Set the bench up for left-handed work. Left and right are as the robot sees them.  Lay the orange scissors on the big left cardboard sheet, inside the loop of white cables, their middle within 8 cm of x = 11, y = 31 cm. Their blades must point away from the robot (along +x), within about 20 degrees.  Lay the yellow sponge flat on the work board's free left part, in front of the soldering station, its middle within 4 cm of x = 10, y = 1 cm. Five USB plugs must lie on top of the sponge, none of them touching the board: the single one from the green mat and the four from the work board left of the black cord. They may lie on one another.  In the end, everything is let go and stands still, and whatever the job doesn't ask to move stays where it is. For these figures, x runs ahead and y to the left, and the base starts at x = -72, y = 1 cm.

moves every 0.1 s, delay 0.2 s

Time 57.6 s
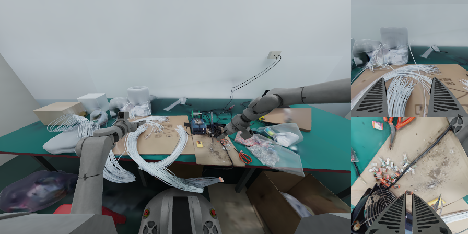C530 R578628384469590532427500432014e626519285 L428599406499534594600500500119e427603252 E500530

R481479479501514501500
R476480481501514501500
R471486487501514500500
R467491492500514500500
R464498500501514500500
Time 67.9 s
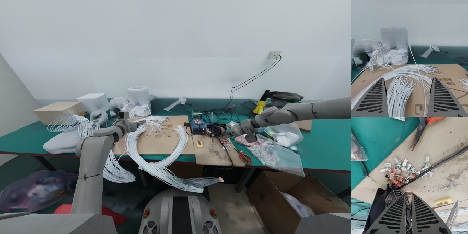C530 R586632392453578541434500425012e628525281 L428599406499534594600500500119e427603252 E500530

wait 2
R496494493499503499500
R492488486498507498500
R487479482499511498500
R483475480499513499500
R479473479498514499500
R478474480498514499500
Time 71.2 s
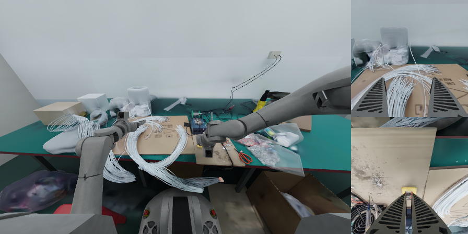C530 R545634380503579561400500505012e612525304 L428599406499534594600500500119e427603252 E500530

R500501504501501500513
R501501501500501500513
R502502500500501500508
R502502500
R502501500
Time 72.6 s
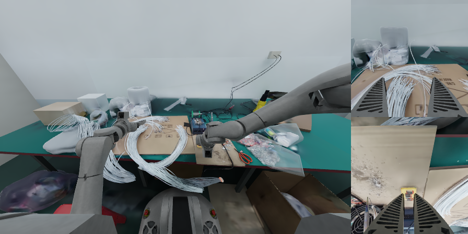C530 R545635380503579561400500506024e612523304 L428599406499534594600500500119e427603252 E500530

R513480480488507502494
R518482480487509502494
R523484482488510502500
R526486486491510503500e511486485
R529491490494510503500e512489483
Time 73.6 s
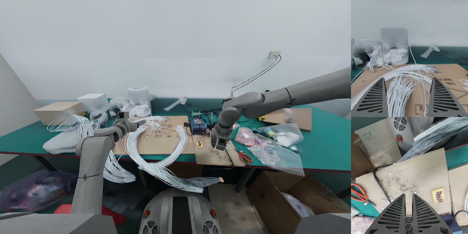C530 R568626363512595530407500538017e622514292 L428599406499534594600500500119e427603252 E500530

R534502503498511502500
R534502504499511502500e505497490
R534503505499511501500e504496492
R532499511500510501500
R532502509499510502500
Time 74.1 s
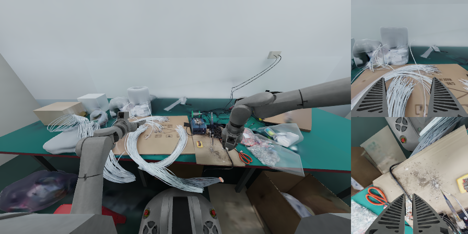C530 R586628363516596523417500556017e626516285 L428599406499534594600500500119e427603252 E500530

R532505506499510502500
R532506506499510501500
R531508504499509501500
R528508503499507502500
R523508502499506502500
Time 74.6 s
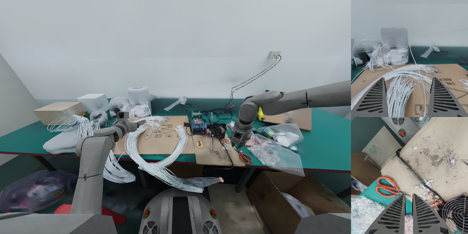C530 R603629367519596520429499570017e627517282 L428599406499534594600500500119e427603252 E500530

R513505501499504501500e499496502
R507504500e499495503
R507499505501501501500
R508501504500502501500
R509502503500503501500
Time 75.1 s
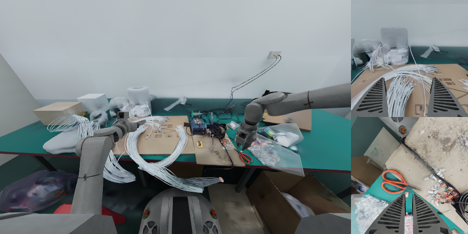C530 R612633367519597517435500576017e628518282 L428599406499534594600500500119e427603252 E500530

R504502502
R501503502
R502504501500500501500
R502504501
R500502501500501501500
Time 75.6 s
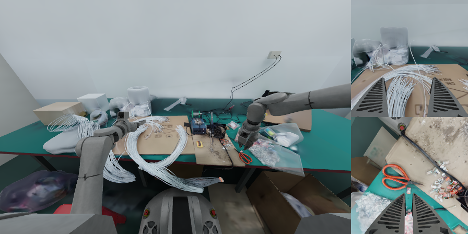C530 R617634369519597516438499578017e628518282 L428599406499534594600500500119e427603252 E500530

R499503501
R499504502
R499504503
R499503504
R498501503
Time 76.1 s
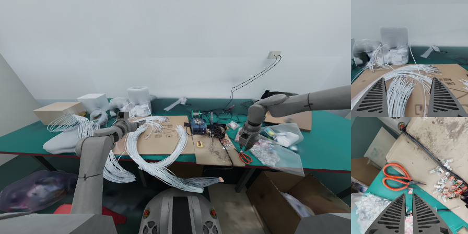C530 R618636368519597515439499579017e628519282 L428599406499534594600500500119e427603252 E500530

R497500502
R496499502
R496499502
R496499502
R497500502
R498500501
hold
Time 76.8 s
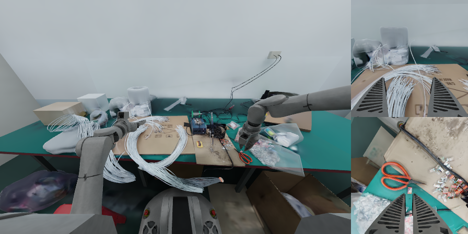C530 R618637369519597516439499579017e627519283 L428599406499534594600500500119e427603252 E500530

hold
hold
R501506501
R502513502
R502515501
R503513501
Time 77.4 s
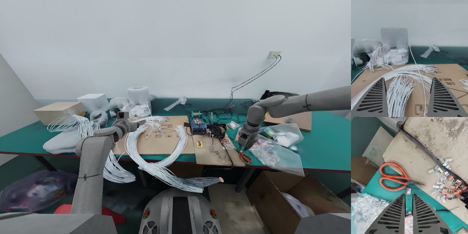C530 R618638370518597516439498579017e627520283 L428599406499534594600500500119e427603252 E500530

R502507500500500499489
R502503500500500499489
hold
R502501500
R502500500
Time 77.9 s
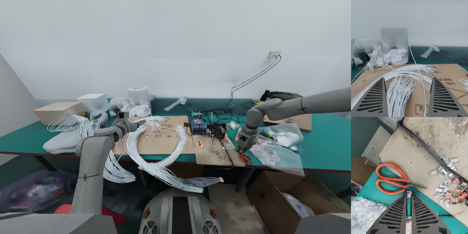C530 R618642370518597516438499579009e627521285 L428599406499534594600500500119e427603252 E500530

R502493500
R501486499
R499481499
R497480497
R498487498
R500494500
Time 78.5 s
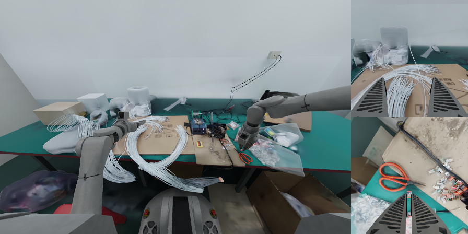C530 R617637369519597516439499579009e627520283 L428599406499534594600500500119e427603252 E500530

R502499499
R501500498
R501500498
R501500498
hold
hold
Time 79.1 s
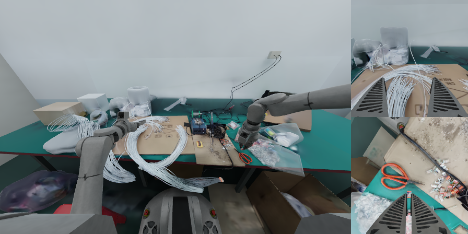C530 R617634369519597516439499579009e627519282 L428599406499534594600500500119e427603252 E500530

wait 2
R491497500500497500500
R481494499500493500500
R471492498500490500500
R466491497500489500500
R464491497500488500500
R464490497500488500500
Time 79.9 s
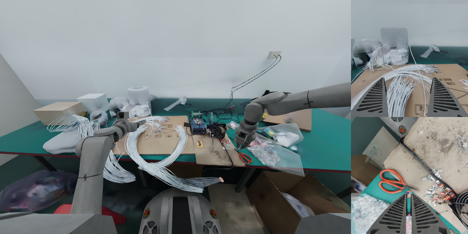C530 R609632368517597518431499573009e627517283 L428599406499534594600500500119e427603252 E500530

R464490497500488500500
R464491498500487500500
R463492497500487500500
R463493497501487500500
R462494497501487500500
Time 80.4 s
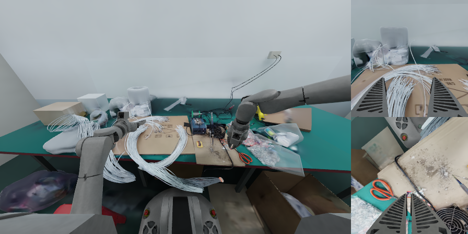C530 R592629366514597520418500558009e626514285 L428599406499534594600500500119e427603252 E500530

R462495497501487500500
R462496497500487500500
R462497496500487500500
R462499497500486500500
R461499499500486500500
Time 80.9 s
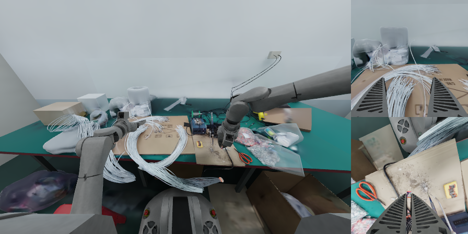C530 R575626365510596524408499539009e622510290 L428599406499534594600500500119e427603252 E500530

R463501504499486500500
R464503508499486500500
R469506516499487500500
R472507521499488500500
R477510524498490500500
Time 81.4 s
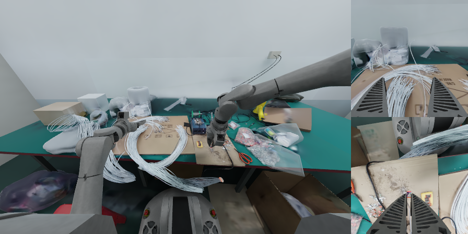C530 R557625368504596526401499517009e615508299 L428599406499534594600500500119e427603252 E500530

R480511524498491500500
R487508514499495500500
R490507509499496500500
R490507511499496501500
R491507512499497500500
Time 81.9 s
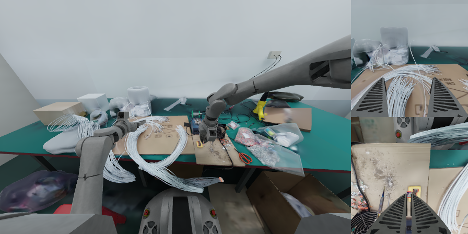C530 R549628378501597525400500504009e605510308 L428599406499534594600500500119e427603252 E500530

R492507509499497500500
R492507507499497501500e494511506
R493508506e495511505
R496507502
R496506501
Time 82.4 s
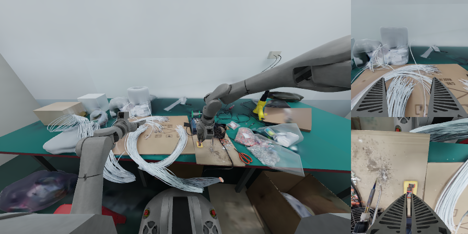C530 R546631384499597525400499499009e601513312 L428599406499534594600500500119e427603252 E500530

R495506502
R495507501500498500500
R496506501
R496506500
R497506500
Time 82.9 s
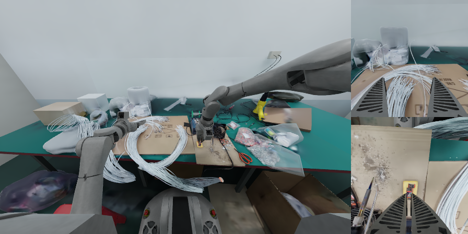C530 R546633385499597525400500498009e600515313 L428599406499534594600500500119e427603252 E500530

R497506500
R497504500500500501510
R497502500500500501510
R497501500500500501508
R497501500
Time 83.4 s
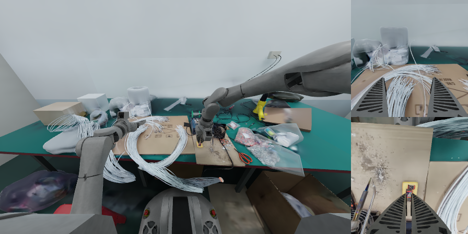C530 R546635385499597525400500498014e599516313 L428599406499534594600500500119e427603252 E500530

R497501500
R497501500
R498500500
hold
hold
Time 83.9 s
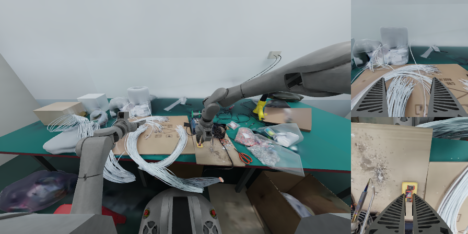C530 R545635385499597525400499498018e600516313 L428599406499534594600500500119e427603252 E500530

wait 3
R501492497
R501485493
R506481484500498500500
R509482475500497500500
R516486471500496499505
R517487472501496499505
R522490473501495500500
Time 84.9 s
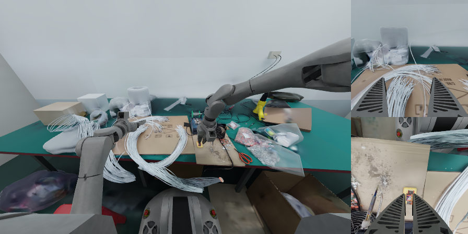C530 R546630376497597524400499494019e606512308 L428599406499534594600500500119e427603252 E500530

R524491475500494500500
R528494478499494500500
R531496482499493500500e525507472
R534499485499493500500e523511472
R535501486499493500500
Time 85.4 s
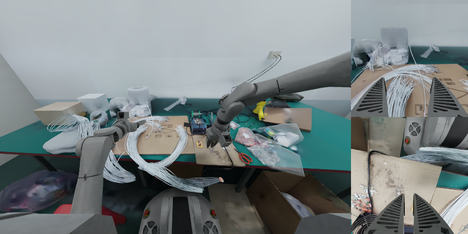C530 R558626365495597524401499483022e618510296 L428599406499534594600500500119e427603252 E500530

R536502488499493500500
R535501490498494500500
R537502492498495500500
R538502492498494499500
R538503491498495499500
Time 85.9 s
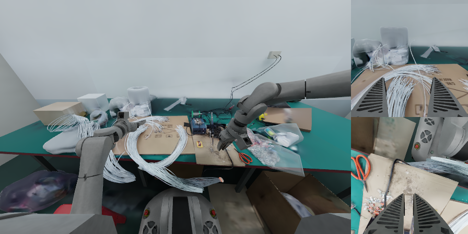C530 R574627360492597523404499471022e626515284 L428599406499534594600500500119e427603252 E500530

R537503492499495500500
R537504492499496500500
R537504491498497500500
R537504491498497500500
R537505491499497500500
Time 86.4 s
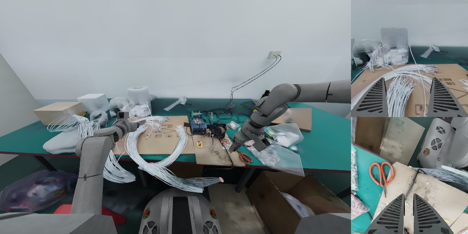C530 R592628357491597521408499461022e630519275 L428599406499534594600500500119e427603252 E500530

R532505492499498500500e503499487
R527504493499499500500e502494491
R516494507
R511495506
R512501500500499500500
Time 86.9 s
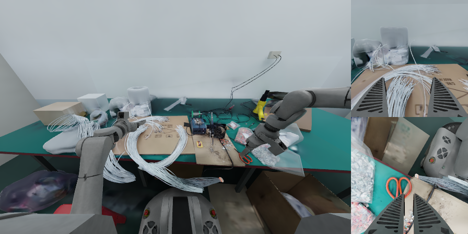C530 R607631353490598518410499456022e632521268 L428599406499534594600500500119e427603252 E500530

R513502499
R512502499
R508501499
R507502500e500496500
R508504500500500499500e500496501
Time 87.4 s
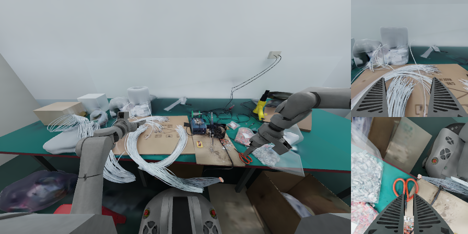C530 R612631353489598518411499455022e633521267 L428599406499534594600500500119e427603252 E500530

R508501502
R505501501
R503503500
R503505500499500500500
R503506500
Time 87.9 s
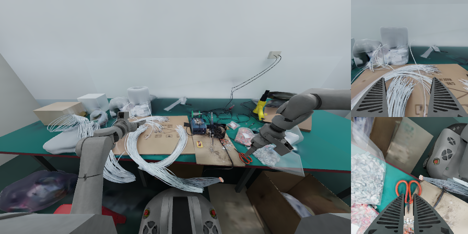C530 R614633353490598519411500455022e633521266 L428599406499534594600500500119e427603252 E500530

R503506500
R502503500
hold
hold
hold
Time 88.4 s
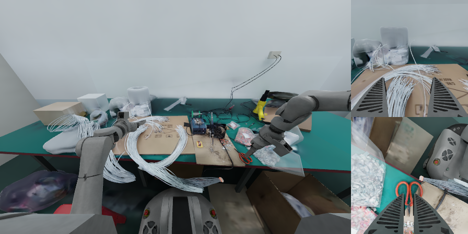C530 R615635353490598518411499454022e632521267 L428599406499534594600500500119e427603252 E500530

R500507501500499500500
R499513502500497500500
R500515501
R500513501
R503510502
R505508502
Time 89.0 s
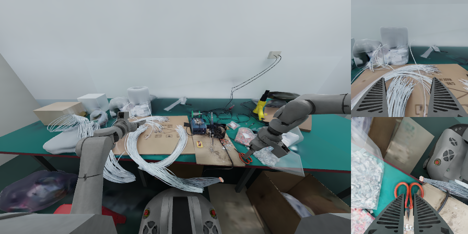C530 R614639354489598518412499452022e632521269 L428599406499534594600500500119e427603252 E500530

R503504501500500500486
R501501500500500500486
R501500500500500500494
R501500500500500500495
R501500501500500500495
